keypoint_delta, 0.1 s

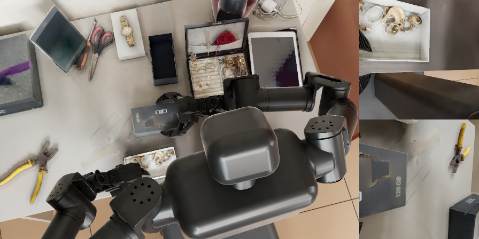R -77 1459 397, -87 49 -9, -15 -9 98, 94. L -108 1464 193, 61 79 13, 22 -1 -98, 26. Camera 1497, 0 97 26, 100 0 0

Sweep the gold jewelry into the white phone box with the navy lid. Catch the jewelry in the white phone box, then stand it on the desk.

R513457503499499496497495505 L485462498500501499498500508
